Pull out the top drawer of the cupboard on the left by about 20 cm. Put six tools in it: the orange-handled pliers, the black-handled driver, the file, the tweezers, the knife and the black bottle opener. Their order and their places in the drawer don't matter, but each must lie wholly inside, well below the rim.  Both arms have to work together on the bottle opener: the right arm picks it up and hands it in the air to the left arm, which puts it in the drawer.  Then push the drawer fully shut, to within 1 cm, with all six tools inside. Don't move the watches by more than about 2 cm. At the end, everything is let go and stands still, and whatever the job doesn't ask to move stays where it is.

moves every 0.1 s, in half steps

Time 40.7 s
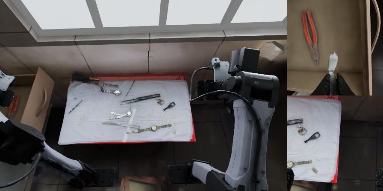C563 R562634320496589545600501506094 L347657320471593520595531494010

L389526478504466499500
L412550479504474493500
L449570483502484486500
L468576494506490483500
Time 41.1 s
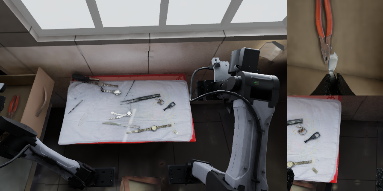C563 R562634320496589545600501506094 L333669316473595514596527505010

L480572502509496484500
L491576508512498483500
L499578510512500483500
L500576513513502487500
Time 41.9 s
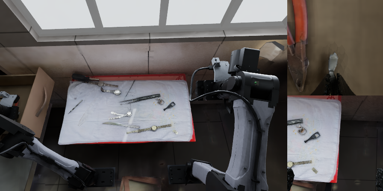C563 R562634320496589545600501506094 L333696315484598513599516506010

L497518516515502501500
L495500515512500502500
L493486515512500502500
L498486512511500499500
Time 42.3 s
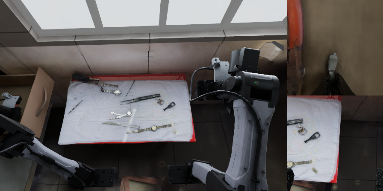C563 R562634320496589545600501506094 L332698315482597514598517506010

L501486509509502497500
L503486509509502497500
L502486507509500499500
L501488504507500498500
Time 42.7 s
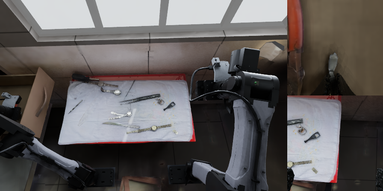C563 R562634320496589545600501506094 L332698316483597516599516506010

L501488504
L501488503
L499488502
L499488502
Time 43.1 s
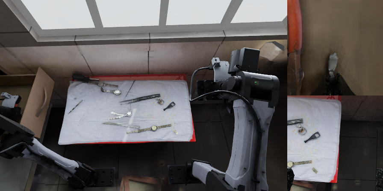C563 R562634320496589545600501506094 L332698317485597518599515507010

L498490499
L498490499
L498490499
L498490499
L498490499
L498490499
L498490499
L498490499
L498492499
L500492500
L500494500
L500494500
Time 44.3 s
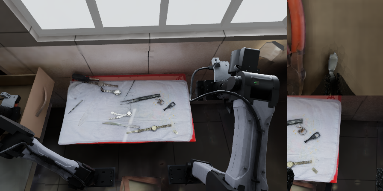C563 R562634320496589545600501506094 L332697317484597519599515507010

L500496500
hold
hold
hold
hold
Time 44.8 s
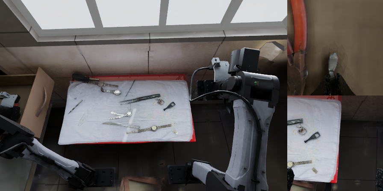C563 R562634320496589545600501506094 L332697317483597519599516507010

L501502498500500500514
L501502498498500499514
L501502498498500499510
hold
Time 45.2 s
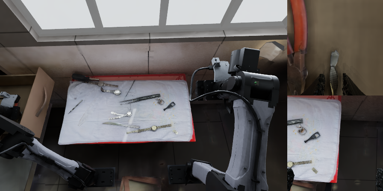C563 R562634320496589545600501506094 L332697317483597519599516507023

hold
hold
L498480499
L496460499
L496426499499500504500
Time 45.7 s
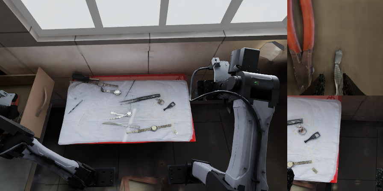C563 R562634320496589545600501506094 L331692318482596520598517507023

L501410496
L511396491496498507500
L514384490494496513500
L532384487491494516500
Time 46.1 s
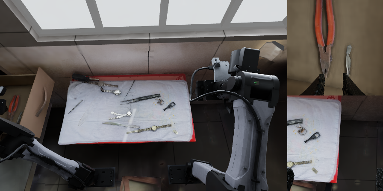C563 R562634320496589545600501506094 L329674318475594522597524508023

L541378497492494518500
L578392513493498515500
L603406526494502511500
L632446533494504500500
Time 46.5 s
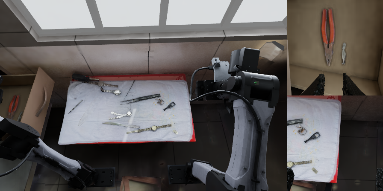C563 R562634320496589545600501506094 L338656320467592522594532506023

L647486538492506491500
L653516540490508484500
L650526543492508485500
L647524545494506485500
